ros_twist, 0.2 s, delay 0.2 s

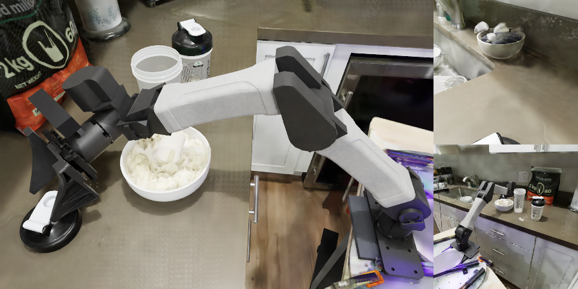R 633 101 50, 58 78 -23, 80 -60 -1, 74. Camera 317 325 493, 8 -66 -75, -99 -13 0

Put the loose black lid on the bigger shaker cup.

twist: {linear: {x: 0.000, y: 0.000, z: 0.000}, angular: {x: 0.00, y: 0.00, z: 0.00}}
gripper: {position: 0.074}
